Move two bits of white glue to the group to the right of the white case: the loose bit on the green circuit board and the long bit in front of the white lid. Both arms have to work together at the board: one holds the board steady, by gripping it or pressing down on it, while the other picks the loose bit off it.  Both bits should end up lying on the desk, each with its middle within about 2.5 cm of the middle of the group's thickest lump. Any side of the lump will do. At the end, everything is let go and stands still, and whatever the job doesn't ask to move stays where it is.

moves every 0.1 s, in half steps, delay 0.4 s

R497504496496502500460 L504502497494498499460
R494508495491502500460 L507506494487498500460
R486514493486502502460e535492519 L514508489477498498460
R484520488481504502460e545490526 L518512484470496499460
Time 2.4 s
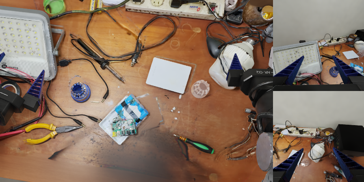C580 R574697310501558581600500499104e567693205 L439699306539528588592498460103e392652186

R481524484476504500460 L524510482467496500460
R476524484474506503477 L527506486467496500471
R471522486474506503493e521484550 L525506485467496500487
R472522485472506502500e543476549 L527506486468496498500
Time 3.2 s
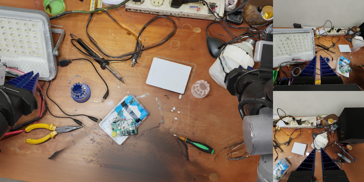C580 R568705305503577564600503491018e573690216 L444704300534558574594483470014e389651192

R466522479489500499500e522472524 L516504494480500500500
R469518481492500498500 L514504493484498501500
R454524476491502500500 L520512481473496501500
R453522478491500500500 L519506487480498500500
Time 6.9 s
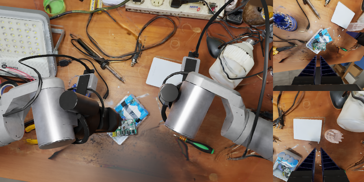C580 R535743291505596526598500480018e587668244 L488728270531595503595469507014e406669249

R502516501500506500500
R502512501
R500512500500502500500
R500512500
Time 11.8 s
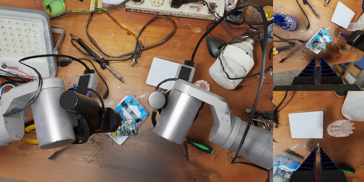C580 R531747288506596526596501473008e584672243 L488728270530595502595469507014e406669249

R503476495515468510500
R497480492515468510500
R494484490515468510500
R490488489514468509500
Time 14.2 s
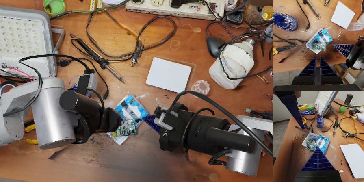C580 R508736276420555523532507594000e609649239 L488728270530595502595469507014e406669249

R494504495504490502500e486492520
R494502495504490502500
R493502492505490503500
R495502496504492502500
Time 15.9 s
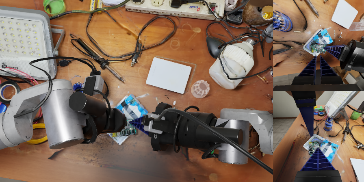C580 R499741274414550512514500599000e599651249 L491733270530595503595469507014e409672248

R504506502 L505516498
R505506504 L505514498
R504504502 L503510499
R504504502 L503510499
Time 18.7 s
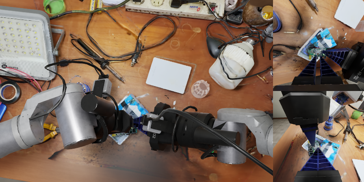C580 R498743274414549513515500599000e598654248 L495743270530595503595469507014e413676247

R503504499 L503504499
R503504499 L502504501
R503504499
R503504499
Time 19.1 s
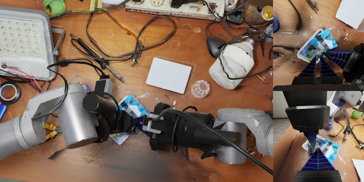C580 R498743274414549513515500599000e598654248 L495745271530595503595469507014e414677246

R503504499
R503504499
R503504499
R503504499
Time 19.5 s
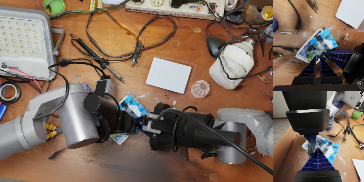C580 R498743274414549513515500599000e598654248 L496746271531595502595469507013e414677246

R503504499
R503504499
R503504499
R503504499
R503504499
R503504499
R503504499
R503504499
R503504499 L500502500500500500487
R503504499 L500502500500500500487
R504504500 L496502500
R504504500 L496502500
R503504499 L496502500
R503504499 L496502500
R504504500 L496502500
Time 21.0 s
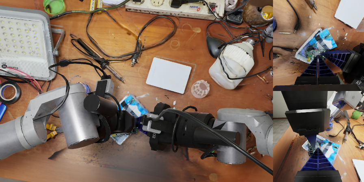C580 R498743274414549513515500599000e598654248 L496745271531595503595469507005e414677246

R504504500 L496502500
R503504499
R503504499
R504504500
R504504500
R503504499
R503504499
R504504500
R504504500
R503504499
R503504499
R504504500 L494496499
R504504500 L492490498
R503504499 L494484499
R503504499 L496480503
R504504500 L496476505
R504504500 L495472506
R503496499 L494468508
R503490499 L491468509
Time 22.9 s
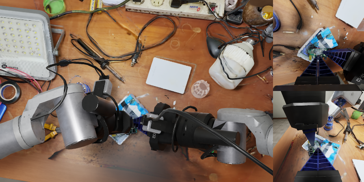C580 R498743274414549513514500599000e598654248 L495744270530595502595470507005e414677246

R507482499 L497468512
R508476502 L502470514
R521464499e528476487 L519476520505508503496
R534454494e540466481 L532482526510516507496
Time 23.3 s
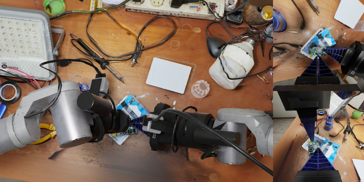C580 R499743274414550513514500599000e599653248 L493739270530595502595470507005e412675248

R548460492501500503525 L546488529510518507496
R552466485501500503525 L550492530510518507496
R552476485501500503517 L547494527508516506496
R551476482 L547496522508514506496
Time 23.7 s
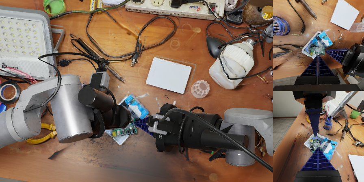C580 R502740273415551512515500599000e602650247 L493735273529596502596471505005e413673251

R558478481 L550496521510516507496
R557480483 L549496519508516506496e554480541
R554478484 L556496518508516506496e560476542
R557478483e531480453 L565498517510516507496
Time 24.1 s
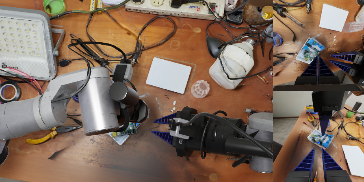C580 R516735270415551513516500599025e611642241 L504734279523597506597477490005e426673260

R557480483e530484450 L565498513510516507496
R557480487 L561500511509516509496
R558478485 L566500509507518508496
R559482484 L565500508507516508496
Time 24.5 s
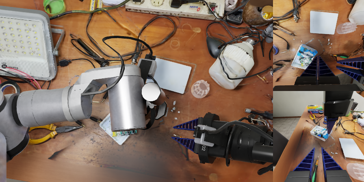C580 R529732266415551513515500599025e616636235 L514734282519598509596484477005e438671267

R556484484e519488456 L552524511510516507496e562476509
R552484485e517494455 L540542508508516506496e549482503
R537484493 L523536507506512507496
R521486499 L514530504505508503496
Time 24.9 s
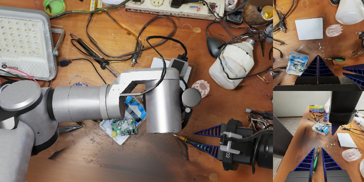C580 R542729262415551513515500599025e621632226 L527735284514598513593491465005e454668270

R512488499 L506530505504504502496
R509490500 L503528499501504503496
R505492498e503504484 L505522498
R503492499e503506484 L504512497501502498496e504490506
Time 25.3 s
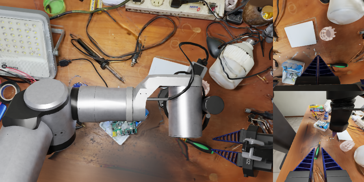C580 R553727259415551513516501599025e624630219 L534742286511598517589498455005e464666270

R498490504 L504510497e503488508
R496492505 L502508505502502501496
R495492502 L504508502
R495492502 L507504499
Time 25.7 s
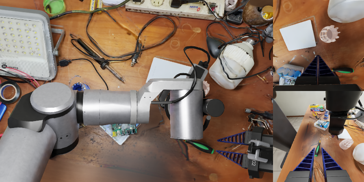C580 R555727258415551513515500599025e625629217 L535747286509598518588500453005e466667269

R495494502 L507504499
R497496501 L505506498
L505508498
L504506497e501490507
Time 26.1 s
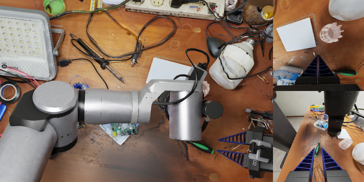C580 R555727258415550513515500599025e625630216 L534750286509598518588501453005e467666270

L504500497501502498514e501488507
L502498501501502498509
hold
hold
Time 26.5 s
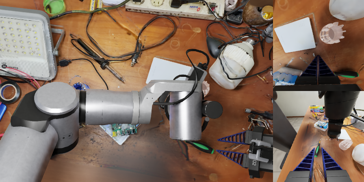C580 R555726258414550513515500599025e625629216 L535752286509598518588500453005e467666269

hold
hold
hold
hold
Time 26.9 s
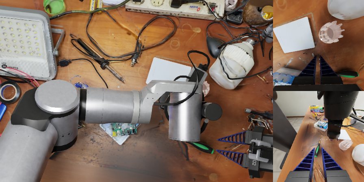C580 R555726258414550513515500599025e625629216 L535752286510598518588500452013e467665270

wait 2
L501484498
L499470497
L498450495
L494436488
L495426487500500500512
L493424486500502500512
L496442489503502499506
L497462492
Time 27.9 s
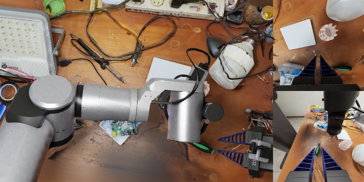C580 R555726258414550513515500599025e625629216 L534744285510598518588500452013e465662272

L498482495e502480510
L499494502e503484508
hold
hold
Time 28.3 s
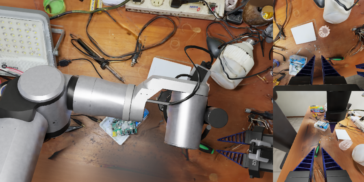C580 R555726258414550513515500599025e625629216 L533731282510598518588500452024e463658276

hold
hold
hold
hold
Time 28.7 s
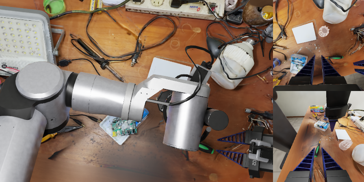C580 R555726258414550513515500599025e625629216 L533730282510598518588500452024e463656277

hold
hold
hold
hold
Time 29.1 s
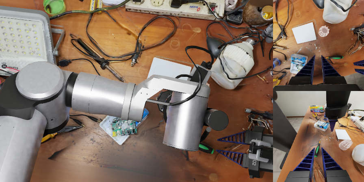C580 R555726258414550513515500599025e625629216 L533730282510598519588500452024e463656277

hold
hold
hold
hold
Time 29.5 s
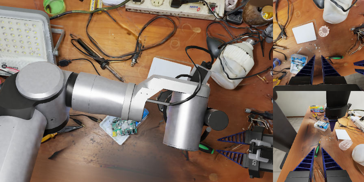C580 R555726258414550513515500599025e625629216 L533730282510598519588500452024e463656277

done
